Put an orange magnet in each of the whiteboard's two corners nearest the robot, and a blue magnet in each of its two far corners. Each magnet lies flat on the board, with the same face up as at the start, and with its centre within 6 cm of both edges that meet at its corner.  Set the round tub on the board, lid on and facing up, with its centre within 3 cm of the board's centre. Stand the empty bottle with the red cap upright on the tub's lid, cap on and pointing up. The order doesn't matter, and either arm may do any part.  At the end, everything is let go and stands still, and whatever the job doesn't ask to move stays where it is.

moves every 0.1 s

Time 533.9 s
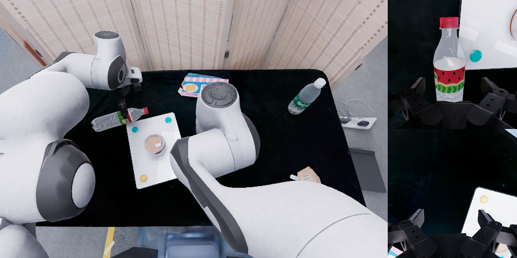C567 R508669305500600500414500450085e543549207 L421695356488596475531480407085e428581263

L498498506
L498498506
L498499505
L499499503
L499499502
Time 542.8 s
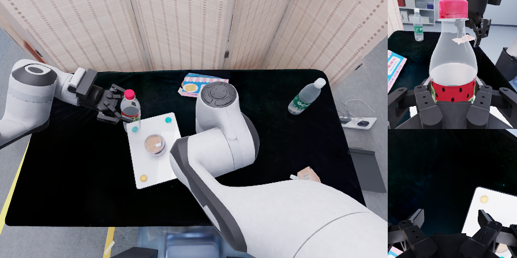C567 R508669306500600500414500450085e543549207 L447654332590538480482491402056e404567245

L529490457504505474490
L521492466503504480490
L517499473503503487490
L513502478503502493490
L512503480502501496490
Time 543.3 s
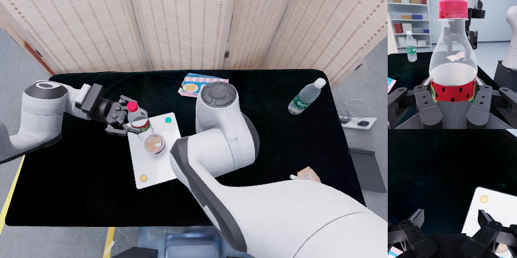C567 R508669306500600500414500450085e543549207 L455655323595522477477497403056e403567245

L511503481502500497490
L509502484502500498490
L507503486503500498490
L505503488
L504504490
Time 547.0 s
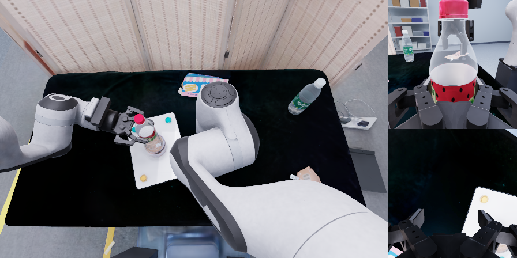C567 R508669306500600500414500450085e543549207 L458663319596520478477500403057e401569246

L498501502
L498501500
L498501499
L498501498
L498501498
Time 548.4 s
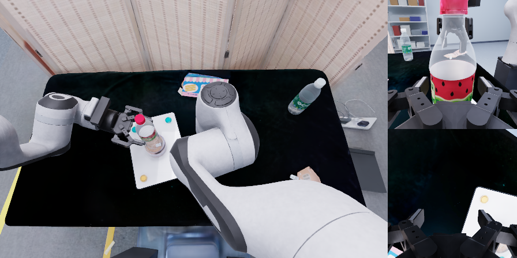C567 R508669306500600500414500450085e543549207 L457664319595520477476500403080e401569247

L502497501499499500509
L503496502
L503496502
L503496502
L502496502
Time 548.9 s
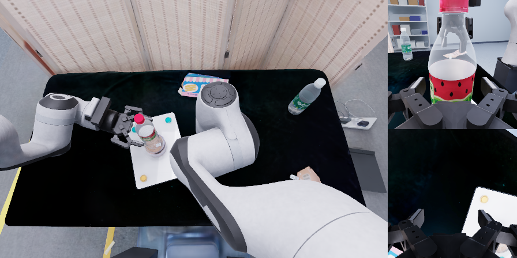C567 R508669306500600500414500450085e543549207 L458664319595520476476499403085e401569247

L501496502
L501496502
L501496502
L491494504
L480492506
L468488508
L459485508
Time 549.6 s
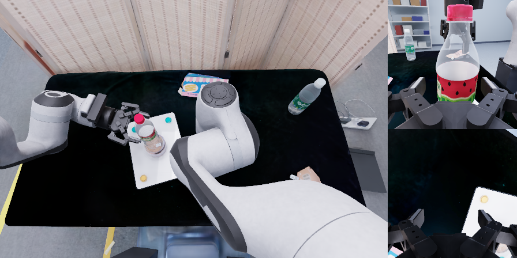C567 R508669306500600500414500450085e543549207 L454662322595520478478500402085e400569247

L455482507
L455482505
L458481504
L461480504
L465480503
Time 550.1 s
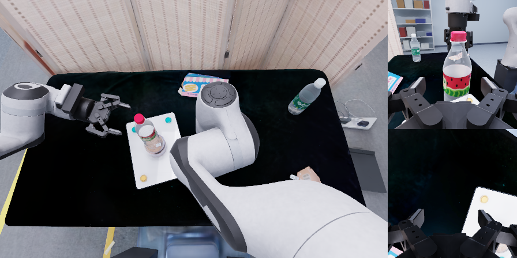C567 R508669306500600500414500450085e543549207 L440653325596520480479500402085e397570245

L467480502
L472483500
L475486499
L482493497
L487499495
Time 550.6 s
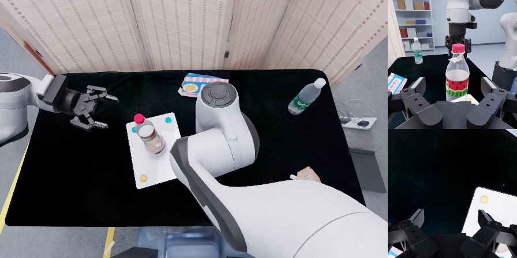C567 R508669306500600500414500450085e543549207 L433645327596520480479500402085e395570244

L491503494
L492505493
L493504495
L495503497
L497502500
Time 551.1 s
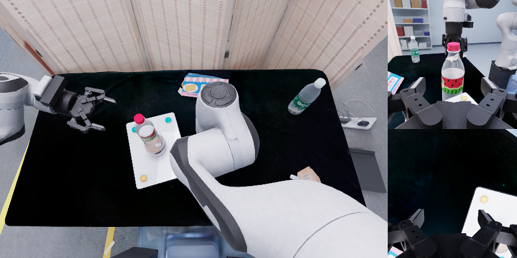C567 R508669306500600500414500450085e543549207 L431646325595521477477499403085e395570244

L499502501
hold
hold
hold
hold
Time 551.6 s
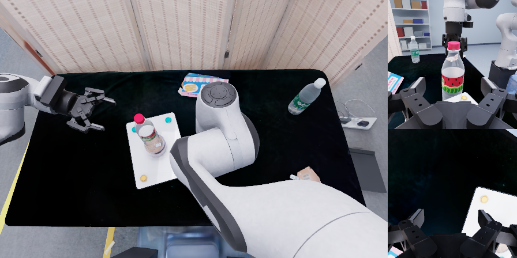C567 R508669306500600500414500450085e543549207 L430646326595520477477499403085e394571244

hold
hold
hold
hold
hold
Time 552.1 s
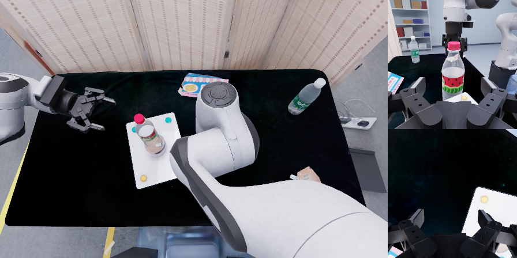C567 R508669306500600500414500450085e543549207 L430646326595520477477499403085e394571244

hold
hold
hold
hold
hold
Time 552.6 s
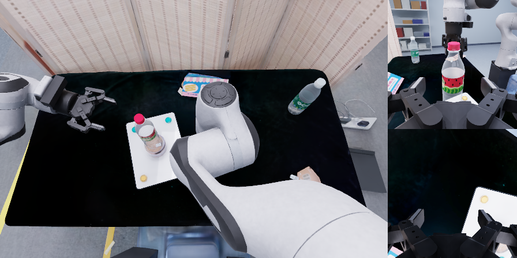C567 R508669306500600500414500450085e543549207 L431646326595520477477499403085e394571244

done
